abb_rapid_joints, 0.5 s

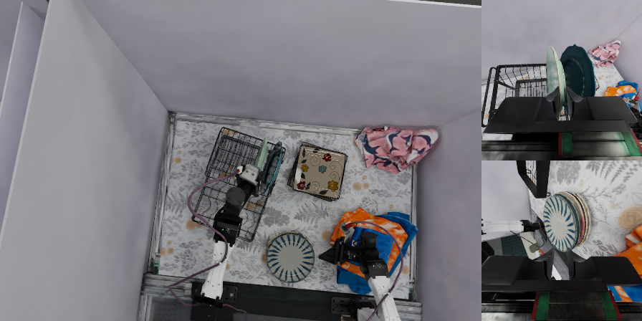R joints 8 79 47 -35 -54 16, 220 -127 128, 11 83 -55, 15 -56 -81, 26. L joints -9 103 114 -31 17 -7, 505 172 360, 84 -42 -33, -37 -90 21, 13. Camera 364 219 1533, 15 2 -99, 10 -100 0
T_ROB_R: MoveAbsJ [8.4,79.3,47.4,-35.3,-54.2,15.6], vmax, fine, tool0;
T_ROB_R: g_MoveTo 25.6;
T_ROB_L: MoveAbsJ [-9.4,103.4,113.7,-30.8,16.7,-6.8], vmax, fine, tool0;
T_ROB_L: g_MoveTo 12.6;

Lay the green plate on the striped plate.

T_ROB_R: MoveAbsJ [8.7,79.2,48.2,-36.3,-51.3,15.3], vmax, fine, tool0;
T_ROB_R: g_MoveTo 25.7;
T_ROB_L: MoveAbsJ [-10.8,109.6,141.1,-41.4,15.1,-7.0], vmax, fine, tool0;
T_ROB_L: g_MoveTo 0.0;
